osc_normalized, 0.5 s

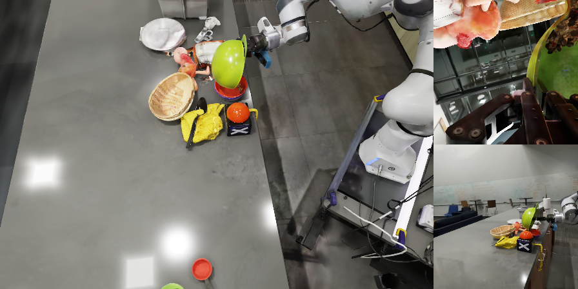R 713 0 138, 59 80 -3, -77 58 26, 5. Camera 281 767 1033, 24 -38 -89, -85 -53 0

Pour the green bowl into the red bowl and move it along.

[-0.068, -0.046, 0.005, 0.141, -0.172, -0.008, 0.99]
